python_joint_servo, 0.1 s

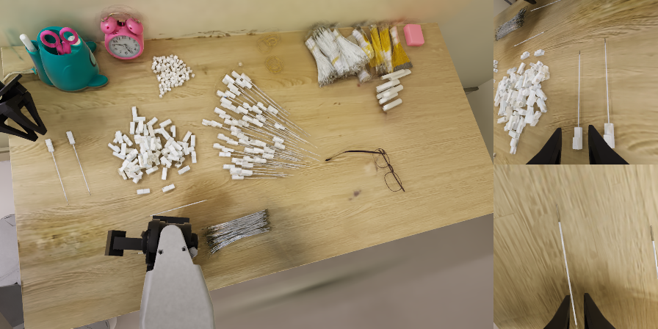R joints -38 -50 70 108 36 -10 78, 438 -162 38, 1 1 -100, 70 72 1, 11. L joints -18 34 -5 -111 -21 -28 61, 386 164 74, 18 -80 -57, -77 25 -59, 21. Camera 407 -173 776, 35 5 -94, 72 -65 24
right.servo_j([-0.658, -0.872, 1.230, 1.880, 0.629, -0.169, 1.357])
right.gripper.move(0.011)
left.servo_j([-0.320, 0.594, -0.082, -1.941, -0.373, -0.496, 1.072])
left.gripper.move(0.021)

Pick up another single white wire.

right.servo_j([-0.653, -0.865, 1.237, 1.863, 0.636, -0.163, 1.345])
right.gripper.move(0.015)
left.servo_j([-0.320, 0.597, -0.084, -1.940, -0.369, -0.495, 1.078])
left.gripper.move(0.022)
